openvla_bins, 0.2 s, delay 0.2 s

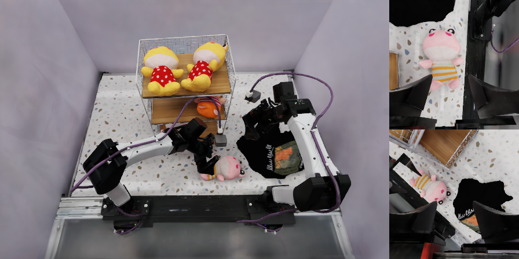R 234 -3 867, -48 13 87, 70 -54 46, 88. L 70 141 905, 75 46 48, 8 66 -75, 88. Camera 980, -1 -47 -88

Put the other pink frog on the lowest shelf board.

128 128 128 128 128 128 254 128 129 132 130 127 131 255
